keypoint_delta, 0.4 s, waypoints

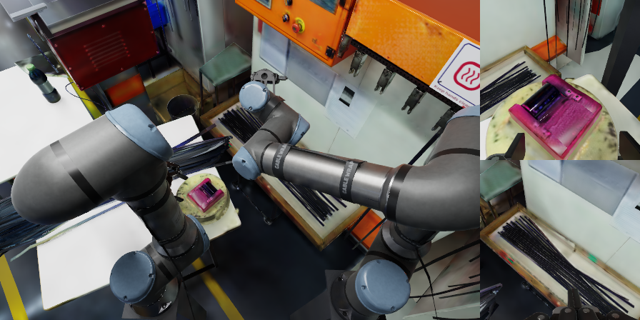R 94 755 702, 21 78 59, 97 -10 -21, 0. L -206 946 487, 74 67 -6, -9 0 -100, 88. Camera 1084, 0 84 54, 100 1 0

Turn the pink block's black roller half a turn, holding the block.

R423589434440513479431514494 L501500501498501499498502499
